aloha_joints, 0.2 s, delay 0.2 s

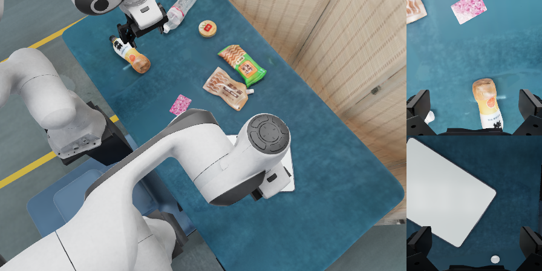R joints 1 -41 1 -153 0 112 46, 330 -245 325, 0 -1 -100, -100 0 0, 85. L joints -1 -41 -1 -153 0 112 45, 331 245 322, 1 1 -100, -100 2 -1, 85. Camera 172 -295 1089, 16 24 -96, 83 -56 0
[-0.009, -0.720, -0.013, -2.673, 0.005, 1.962, 0.788, 1.00, 0.011, -0.719, 0.011, -2.664, -0.003, 1.947, 0.804, 1.00]

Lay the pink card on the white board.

[-0.009, -0.720, -0.013, -2.673, 0.005, 1.962, 0.788, 1.00, 0.099, -0.685, 0.035, -2.700, 0.014, 2.019, 0.697, 1.00]
